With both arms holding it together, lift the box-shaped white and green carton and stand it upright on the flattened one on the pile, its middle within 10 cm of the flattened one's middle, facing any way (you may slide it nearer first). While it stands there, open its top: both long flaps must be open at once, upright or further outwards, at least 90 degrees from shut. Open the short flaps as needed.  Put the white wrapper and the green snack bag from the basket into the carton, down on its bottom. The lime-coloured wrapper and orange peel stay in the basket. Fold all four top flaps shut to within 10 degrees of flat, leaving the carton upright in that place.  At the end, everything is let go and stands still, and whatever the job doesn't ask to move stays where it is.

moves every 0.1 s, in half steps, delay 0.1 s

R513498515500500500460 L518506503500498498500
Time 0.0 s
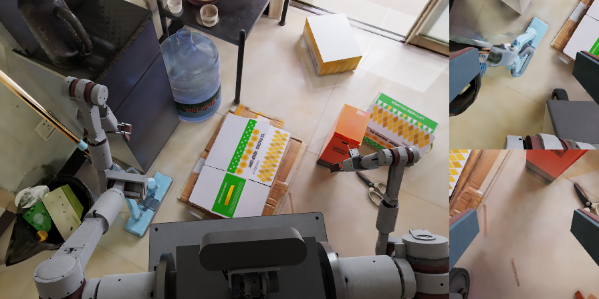C566 R601797365497596528600500510078e623786292 L408750369501600505600499507078e411749333

R524496530498498500460 L537506509500496496500
R548490558496500498460 L571516515499496492500
R568484581494500498460 L599526521499494488500
R580484590494500500466 L611530522499492486500
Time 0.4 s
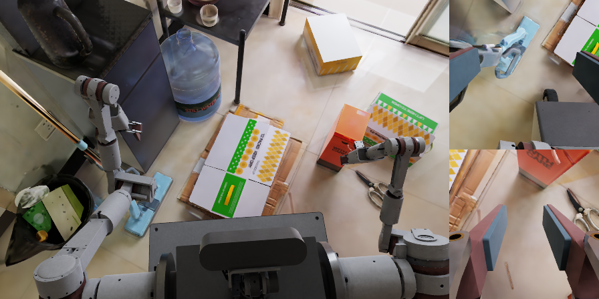C566 R610795376498597526599500510020e628782300 L421754372506600503599494511078e420751331

R585484593494500498481 L617530523499492486500
R592488589494498498500 L614538528497492484500e547514481
R594490589494498498500 L612544532497490482500e532516480
R600496582494500498500 L595556541495488480500
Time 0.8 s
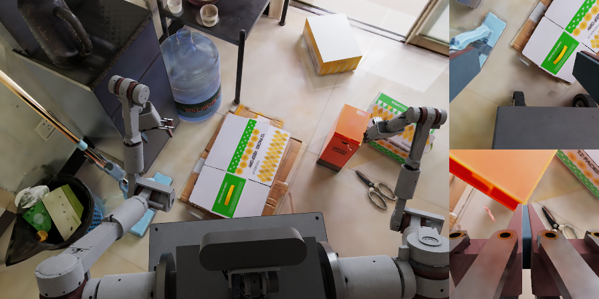C566 R630792396498597522599499511000e636772313 L446764379517599502597483519078e433755327

R603498578494500498500 L589564549494486475500
R609504568494500496500 L585570548494482473500
R610508562 L583570550494482473500e487524483
R614516555496502498500 L584570552494482473500e473522488
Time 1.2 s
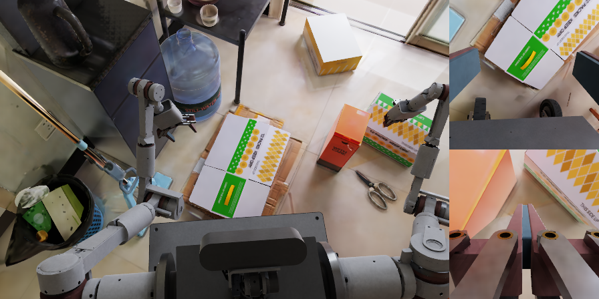C566 R649793410500598520599498512000e643762322 L463777388533594501590468529078e438758323

R619520547494502498500 L576574554494482475500
R618528533496502498500 L576570552494484475500
R619532525500504500500 L578572552494482475500e490510493
R619540515502508502500 L576578552494482473500e478512494
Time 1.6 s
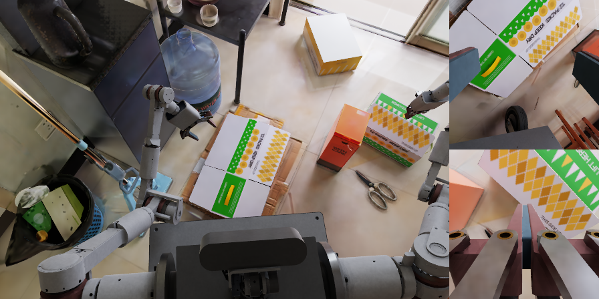C566 R674799421502598519599496511000e650751328 L481794400551586502577453543078e436762319

R620544507504510504500 L567582549494482473500
R615550494508514507500 L563584549492480473500
R609552488511518509500 L565586549492482471500e485494509
R594552483513520513500 L566582551494482471500e478484520
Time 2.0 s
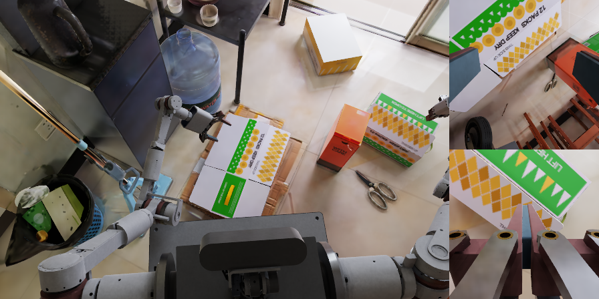C566 R703811422501597525600499501000e659744326 L500816410570571506556440557078e435762320

R578548478515524517500 L560582553496482474500
R563538483517524517500 L551568542494484477500
R549534486517524517500 L544550535495486482500
R537526489517522515500 L524526524499492490472
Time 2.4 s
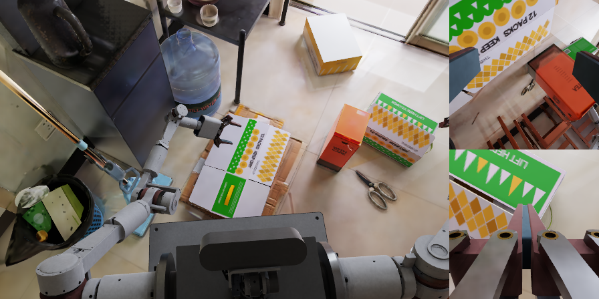C566 R716818421495593537598511486000e666742321 L509833418578561512540436565078e433756326

R527522490517522517500 L509498515498498496472e491438545
R521518493515522517500 L503492512500500500480e490460529
R516516495515522517500 L501488512
R512512497515520515500 L501492508
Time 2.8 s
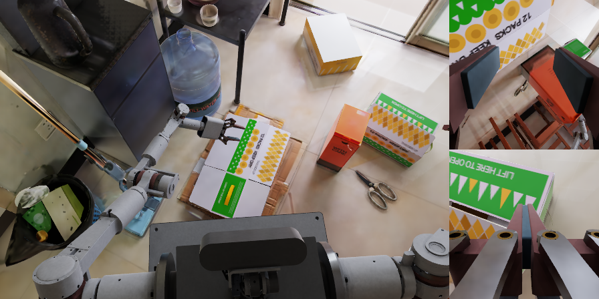C566 R721822421491585552591528470000e669745315 L512835420580559513537435567049e432745334

R510510497513518513500 L503490508
R506508498507512511500 L501490508
R500508498502504506500 L501490508e494506498
L502494504e494506498
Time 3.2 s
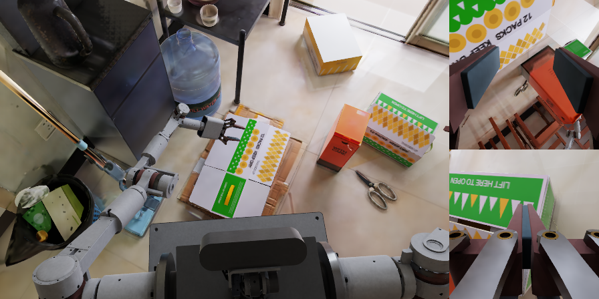C566 R723823421490580559586537464000e669747311 L512834421580559513537435566049e432744335

hold
hold
hold
hold
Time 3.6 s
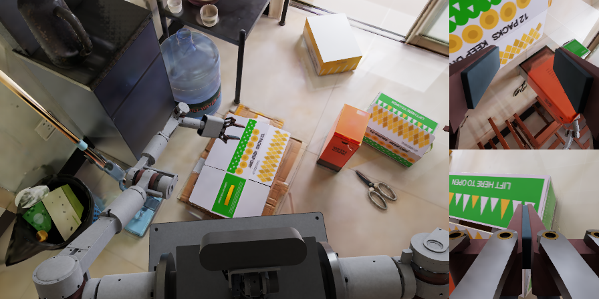C566 R723823421490580559586537464000e669747312 L512834420580559513537435566049e431744335

L497500508502498500500e498500500
L490504523504492500500e500494504
L479510543506484500500e499486508
L472514558508478503500e501480510
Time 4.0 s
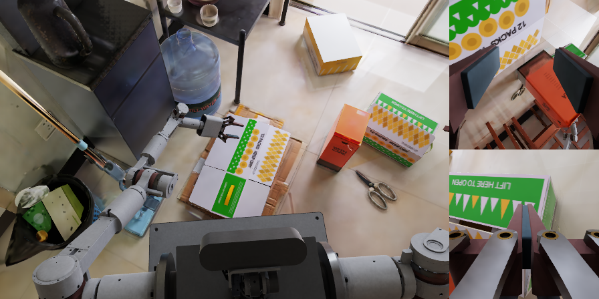C566 R723823421490580559585537464000e669747312 L510835424579558518534433567049e431743335

L467516566512474507500e505472512
L461520565511470509500e513460517
L463516561511468509500e513466511
L480510553512468507500e509466511
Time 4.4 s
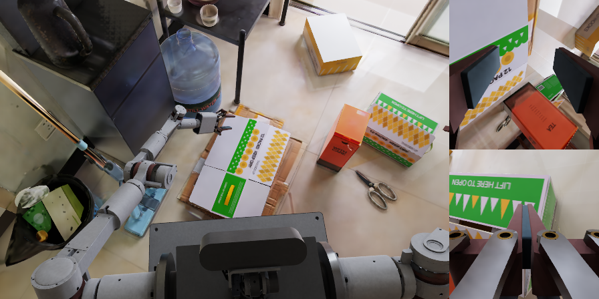C566 R723823421490580559585537464000e669747312 L501840439569560540524429566049e432737338

L490508533509472509500e509462515
L501504518509476513500e509456515
L518494505507478513500e509456513
L535484491505484512500e507456511
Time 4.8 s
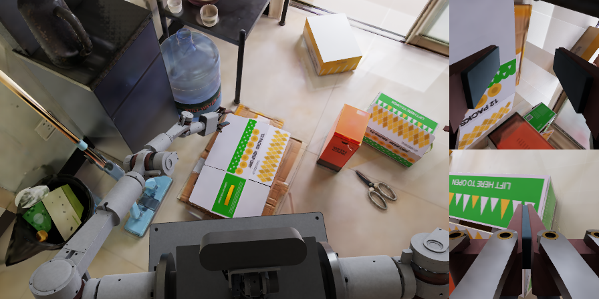C566 R723823421490580559585537464000e669747312 L500842445551562559517425564049e434728341

L549470486505486510500e509456511
L558460480505490510500e507460509
L558456474503492508500e512462507
L554452476505496508500e510466507
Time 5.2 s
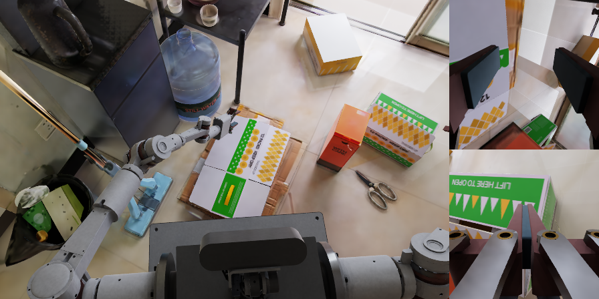C566 R723823421490580559585537464000e669747312 L509836441541564565519424563049e436720343

L550454480506498506500e508474505
L537462485e506480502
L523478490502500502500e504488502
L506494498e502496500
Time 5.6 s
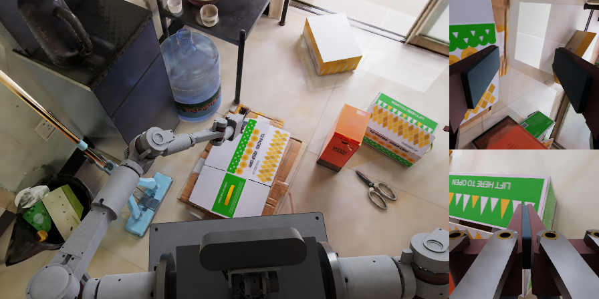C566 R723823421490580559585537464000e669747312 L519827437538563568521423560049e438715344

hold
L496500500
L496500500
hold
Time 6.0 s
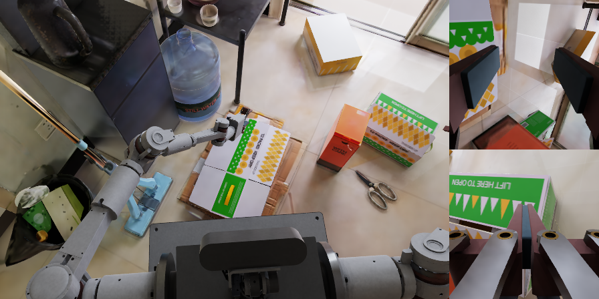C566 R723823421490580559585537464000e669747311 L519827437538563568521423560049e438714344

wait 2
R495512484498500502500
R490526469496500506500
R485546453491500509500
R482554445491500513500
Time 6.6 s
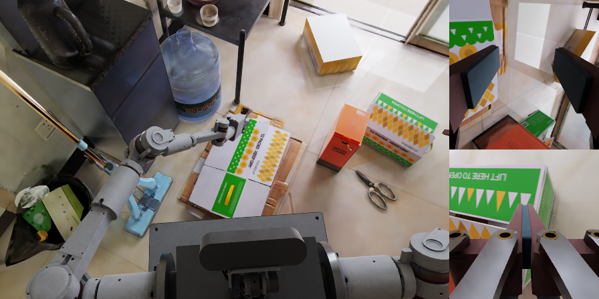C566 R722827416488581557585538463000e669748309 L519827437538563568521423560049e438714344

R482558475500500506500
R485556507508500497500
R479542518506500496500
R476526520
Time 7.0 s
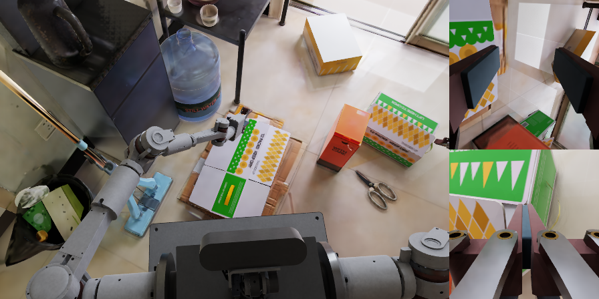C566 R718839412486581557584541463000e669751307 L519827437538563568521423560049e438714344

R474510520
R473498518498500504500
R475494508497498508500
R480482505501496508500
